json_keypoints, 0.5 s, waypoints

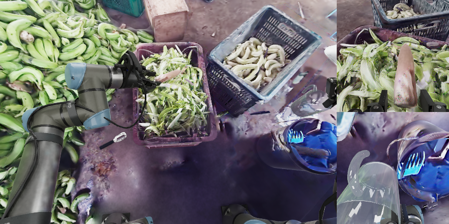R 454 -513 456, -41 15 -90, -34 -94 0, 6. L 638 70 352, 31 -74 -60, -92 -40 2, 47. Camera 292 53 925, 32 -5 -95, -6 -100 3
{"right": {"points": [502.7, -529.9, 564.5, 457.9, -500.3, 456.5, 449.2, -524.7, 456.5]}, "left": {"points": [601.3, 158.9, 424.1, 607.1, 57.0, 352.6, 668.9, 83.7, 351.2]}}

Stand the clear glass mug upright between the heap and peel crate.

{"right": {"points": [502.8, -530.1, 564.3, 457.0, -503.1, 456.3, 450.3, -522.0, 456.3]}, "left": {"points": [536.3, 188.1, 488.7, 550.6, 89.1, 414.2, 609.9, 122.0, 412.7]}}
